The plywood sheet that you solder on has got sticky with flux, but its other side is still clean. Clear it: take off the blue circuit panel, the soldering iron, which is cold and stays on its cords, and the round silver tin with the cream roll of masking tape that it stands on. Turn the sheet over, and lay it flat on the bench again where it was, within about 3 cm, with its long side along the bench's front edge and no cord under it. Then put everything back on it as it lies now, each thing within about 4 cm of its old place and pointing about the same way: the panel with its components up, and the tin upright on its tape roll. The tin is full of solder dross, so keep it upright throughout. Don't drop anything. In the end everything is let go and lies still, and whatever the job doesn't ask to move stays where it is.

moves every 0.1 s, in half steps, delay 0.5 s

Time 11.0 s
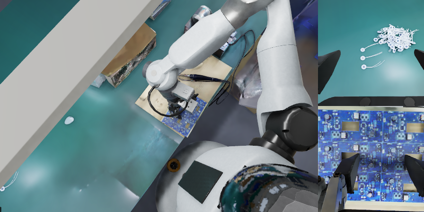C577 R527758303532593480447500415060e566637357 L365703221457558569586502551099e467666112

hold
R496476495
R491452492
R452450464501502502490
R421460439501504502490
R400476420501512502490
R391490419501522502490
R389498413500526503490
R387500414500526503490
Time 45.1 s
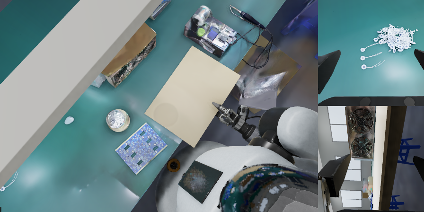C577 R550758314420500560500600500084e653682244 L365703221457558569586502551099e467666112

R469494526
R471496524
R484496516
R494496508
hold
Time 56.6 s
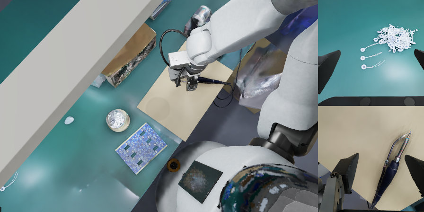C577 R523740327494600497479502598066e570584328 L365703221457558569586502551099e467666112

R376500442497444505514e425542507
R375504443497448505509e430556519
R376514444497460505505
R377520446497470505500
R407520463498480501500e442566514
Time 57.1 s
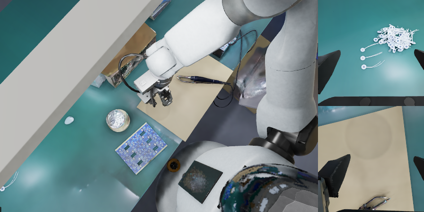C577 R494737311493599491432502573087e549587324 L365703221457558569586502551099e467666112

R431516476498486501500e467564530
R463508484497494503500
R486502493
hold
hold
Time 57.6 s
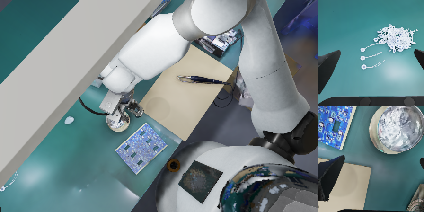C577 R466740298495599486409501542098e530597324 L365703221457558569586502551099e467666112

hold
R499524496
R501548492
R503566487e480564527
R501572492e481574531
R498560488
R498544491
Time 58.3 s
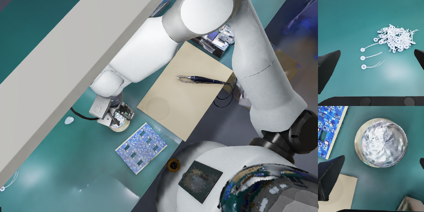C577 R459742295494599485408500538098e526606327 L365703221457558569586502551099e467666112

R497526497
R499516498e501528514
R500506503499502498472e506522516
R500500497499502498472
R498498501500502500479
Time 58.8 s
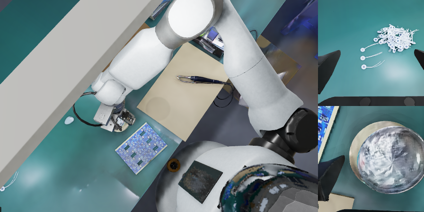C577 R459756293494599485407500538098e522617331 L365703221457558569586502551099e467666112

R502500499500500500483
R502500499499500498483
R502500499499500498483
hold
hold
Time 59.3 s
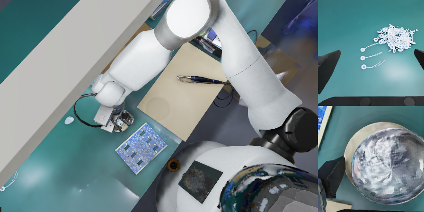C577 R458759293495599485408501538088e521621333 L365703221457558569586502551099e467666112

hold
R500480500
R501460502
R522450511
R542454520
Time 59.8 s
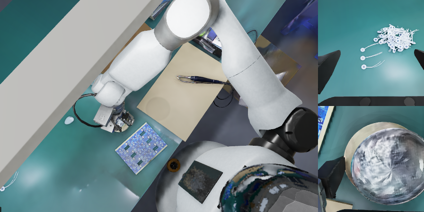C577 R459759293495599485408501538088e522621333 L365703221457558569586502551099e467666112

R571464529
R583472535
R589480545500502500490
R589484551500504500490
R593490568502510499490
R597494576500512500490
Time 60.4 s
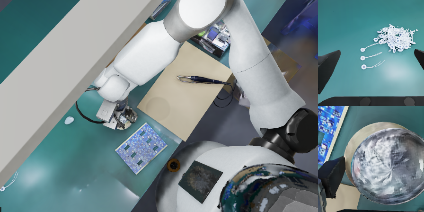C577 R464750295495599484408501538088e529614335 L365703221457558569586502551099e467666112

R597498583500514500490
R597500583499514498490
R595500583499512498490
R596500584502514499490
R595500583502514499490e623518507
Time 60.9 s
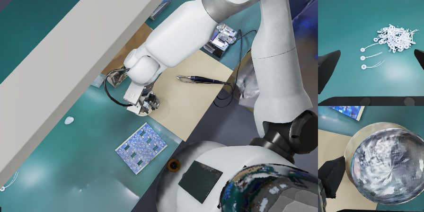C577 R485746309494599485409501542088e551608343 L365703221457558569586502551099e467666112

R593500581499514498490e625526503
R590502581497516500490
R587502586500516500490
R579512580500510500490
R568522573501506502490e565532493
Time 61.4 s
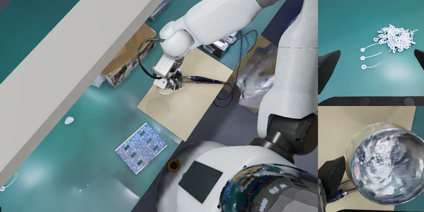C577 R509746330493599487415501552088e578607347 L365703221457558569586502551099e467666112

R557534562e545536501
R545540551
R526538531
R514538517
R503528503
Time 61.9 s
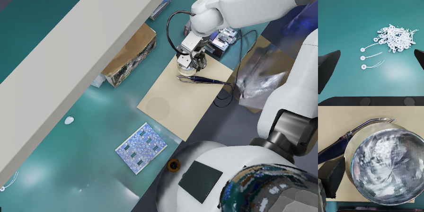C577 R530748350491599487420501560088e602612346 L365703221457558569586502551099e467666112

R500520503
R498508501500500500514
R500502500500500500511
R498498501500500500509
hold
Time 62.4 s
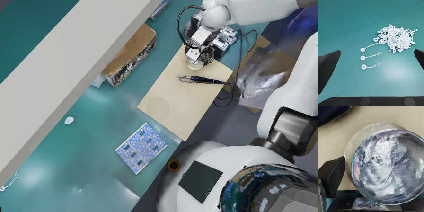C577 R538757358491599487421501561088e606619347 L365703221457558569586502551099e467666112

hold
hold
hold
R506474501
R510450502
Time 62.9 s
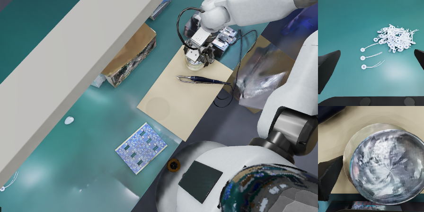C577 R537758359491599487421501561098e606619347 L365703221457558569586502551099e467666112

R507418505
R507398505
R470416467501488502500e519472476
R442446424498478501500e496492498
R424472386494468502500
R424484386494462502500
R427500384493452501493
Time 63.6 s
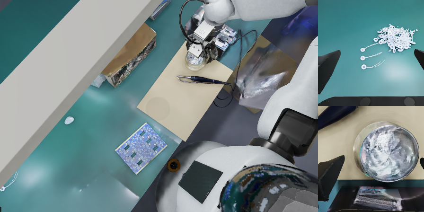C577 R539746359491599486421502561098e609615344 L365703221457558569586502551099e467666112

R427510384492446499493
R429514383489444499489e380502527
R428514385489444499493e376510522
R428514388490446500491
R425514388492446499494
